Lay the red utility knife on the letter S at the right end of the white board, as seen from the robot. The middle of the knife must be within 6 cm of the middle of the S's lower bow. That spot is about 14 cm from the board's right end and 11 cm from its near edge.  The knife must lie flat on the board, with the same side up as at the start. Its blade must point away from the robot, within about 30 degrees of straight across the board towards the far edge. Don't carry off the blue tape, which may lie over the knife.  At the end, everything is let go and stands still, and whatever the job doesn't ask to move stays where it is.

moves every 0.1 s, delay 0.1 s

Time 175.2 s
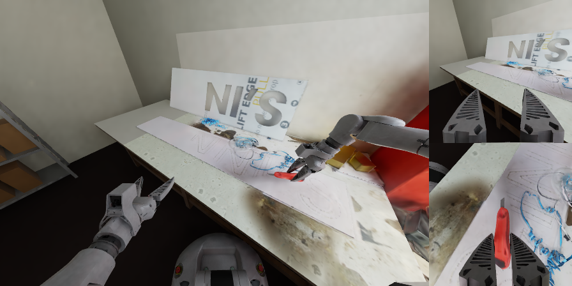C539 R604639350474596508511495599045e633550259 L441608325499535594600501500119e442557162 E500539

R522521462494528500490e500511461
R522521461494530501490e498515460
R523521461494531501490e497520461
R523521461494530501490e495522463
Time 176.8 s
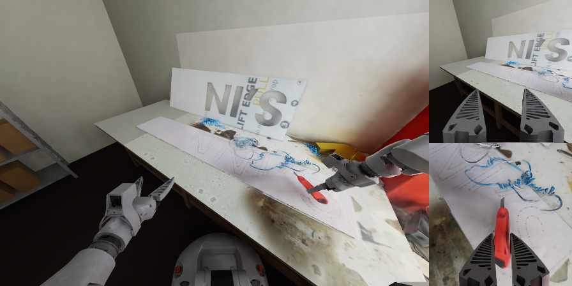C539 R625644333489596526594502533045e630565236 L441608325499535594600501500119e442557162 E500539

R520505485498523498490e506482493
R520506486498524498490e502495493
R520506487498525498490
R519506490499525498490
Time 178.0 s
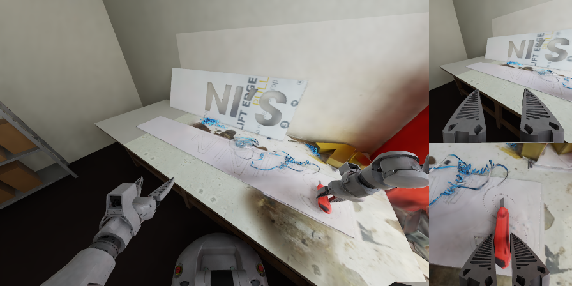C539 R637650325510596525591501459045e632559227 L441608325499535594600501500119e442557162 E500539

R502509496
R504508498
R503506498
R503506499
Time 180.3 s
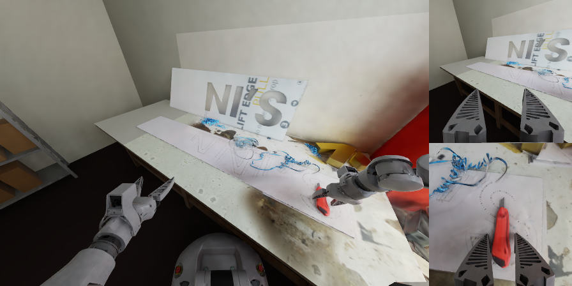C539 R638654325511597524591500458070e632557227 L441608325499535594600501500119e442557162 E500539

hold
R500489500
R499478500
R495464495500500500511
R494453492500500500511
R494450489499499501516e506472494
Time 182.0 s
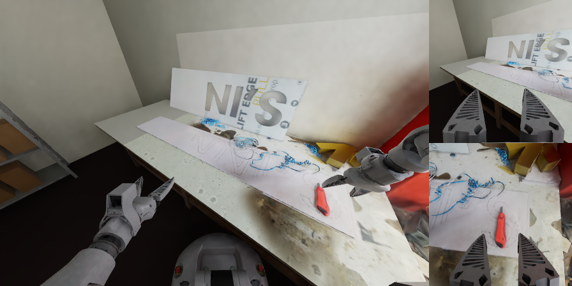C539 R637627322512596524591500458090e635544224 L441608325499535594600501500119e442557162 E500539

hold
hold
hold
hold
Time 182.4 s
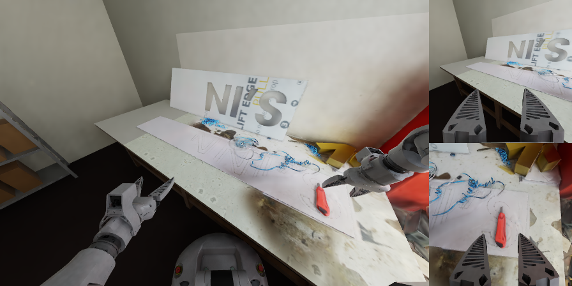C539 R637627322511596524591500458090e635544224 L441608325499535594600501500119e442557162 E500539

hold
hold
hold
hold
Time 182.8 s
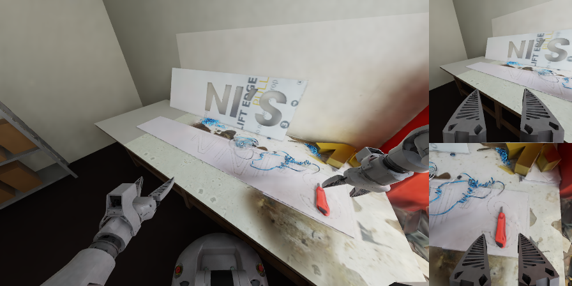C539 R637627322511596524591500458090e635544224 L441608325499535594600501500119e442557162 E500539

hold
hold
hold
hold
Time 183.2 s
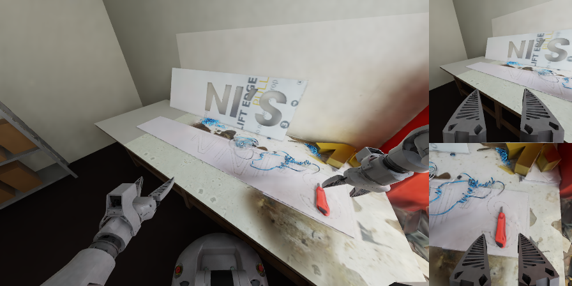C539 R637627322511596524591500458090e635544224 L441608325499535594600501500119e442557162 E500539

done
